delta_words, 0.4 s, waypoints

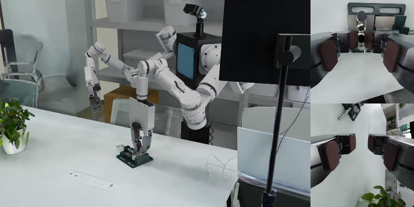R -345 692 1816, 20 51 -84, -23 -81 -54, 38. L -76 826 1548, -3 100 4, -62 -5 78, 21. Camera 885, 0 34 94, 100 0 0

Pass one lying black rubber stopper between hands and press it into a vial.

R right 0 close 1 L right 1 open 13
